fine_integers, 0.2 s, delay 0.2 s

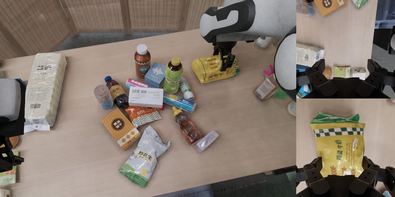R 599 -397 70, -12 -2 -99, -99 3 12, 76. L 332 252 324, 1 2 -100, -100 -1 -1, 85. Camera 150 -1 770, 44 -9 -89, -21 -98 0
59902,-39704,6970,21193,-21830,-1028,7567,33221,25210,32377,-22191,21997,86,8497

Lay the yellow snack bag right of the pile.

60740,-39592,6907,21499,-21830,-886,7563,33218,25210,32374,-22192,21998,87,8500
